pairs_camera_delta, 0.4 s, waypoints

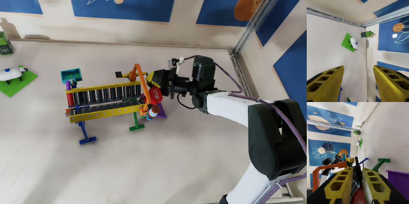R -15 -72 690, -96 -16 22, 12 46 88, 19. L -475 -65 539, -34 -29 89, 9 -96 -27, 61. Camera 699, 12 -53 -84

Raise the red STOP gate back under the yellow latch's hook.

R: position x=-12 y=+11 z=+8 rotation rx=-1.9 ry=-2.8 rz=+4.2 grip=-2 | L: position x=+0 y=+0 z=+0 rotation rx=+0.1 ry=+0.0 rz=+0.0 grip=+1
